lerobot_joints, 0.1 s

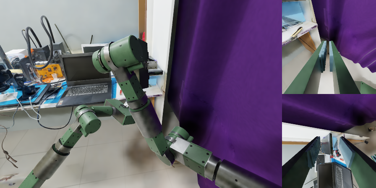R joints 165 -122 -110 -83 -63 115 102, 638 -157 306, 72 -59 -37, -42 5 -91, 40. L joints -125 -101 139 -99 -22 66 -3, 654 -100 75, 45 -76 -46, -86 -51 0, 6. Torso joints 571. Base. Head -12 33. Camera 133 -12 508, 83 -17 -54, -20 -98 -1
{"right_j1.pos": 165.3, "right_j2.pos": -121.5, "right_j3.pos": -109.8, "right_j4.pos": -82.8, "right_j5.pos": -62.7, "right_j6.pos": 115.1, "right_j7.pos": 101.7, "right_grip.pos": 46, "left_j1.pos": -125.2, "left_j2.pos": -100.5, "left_j3.pos": 138.7, "left_j4.pos": -99.4, "left_j5.pos": -22.1, "left_j6.pos": 65.8, "left_j7.pos": -2.5, "left_grip.pos": 7, "t1.pos": 570.8, "forward.pos": 0.0, "left.pos": 0.0, "turn_left.pos": 0.0, "pan.pos": -12.0, "tilt.pos": 32.9}

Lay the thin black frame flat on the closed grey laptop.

{"right_j1.pos": 165.3, "right_j2.pos": -121.5, "right_j3.pos": -109.8, "right_j4.pos": -82.8, "right_j5.pos": -62.7, "right_j6.pos": 115.1, "right_j7.pos": 101.7, "right_grip.pos": 44, "left_j1.pos": -125.2, "left_j2.pos": -100.5, "left_j3.pos": 138.7, "left_j4.pos": -99.4, "left_j5.pos": -22.1, "left_j6.pos": 65.8, "left_j7.pos": -2.5, "left_grip.pos": 6, "t1.pos": 570.8, "forward.pos": 7.9, "left.pos": 5.5, "turn_left.pos": 0.1, "pan.pos": -11.9, "tilt.pos": 32.9}
